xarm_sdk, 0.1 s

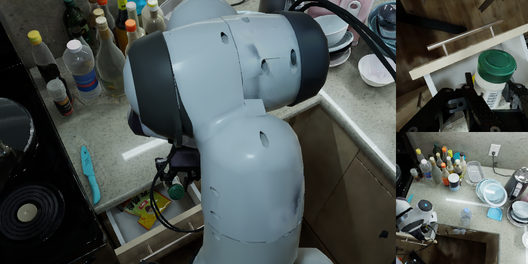R 342 131 76, -33 19 -92, -14 96 25, 38. Camera -118 73 1030, 55 0 -83, 1 -100 0
arm.set_servo_cartesian([342.1, 130.7, 76.4, 164.8, -16.9, -166.9])
arm.set_gripper_position(371)

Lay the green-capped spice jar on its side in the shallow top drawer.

arm.set_servo_cartesian([333.7, 126.1, 71.5, 169.1, -15.4, -159.6])
arm.set_gripper_position(0)
